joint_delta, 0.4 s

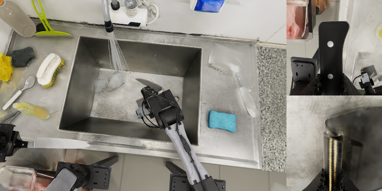R joints 30 184 108 -16 1 -89, 341 -34 20, -3 -4 -100, 88 47 -5, 17. L joints 58 77 70 -84 -4 -35, 98 402 550, -7 2 -100, 100 5 -7, 23. Camera 142 0 1153, 25 3 -97, 11 -99 0

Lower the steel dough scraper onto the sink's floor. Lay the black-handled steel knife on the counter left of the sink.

R509519515518488499483 L566689520759439499477
